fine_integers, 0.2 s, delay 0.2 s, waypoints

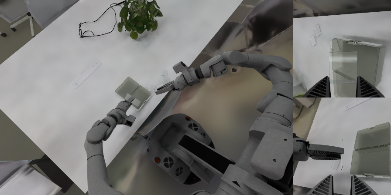R 438 -77 252, 50 61 -62, 16 -77 -62, 30. L 548 50 145, 15 -69 -71, -4 71 -70, 46. Camera 308 199 1093, 18 -23 -96, -78 -63 0
43784,-7734,25207,-23400,351,-7029,3013,54799,5030,14486,-1416,27930,-11331,4587

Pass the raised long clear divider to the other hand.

47475,-4545,22187,-23361,324,-7353,2952,56158,4655,15437,1120,26581,-12168,4143
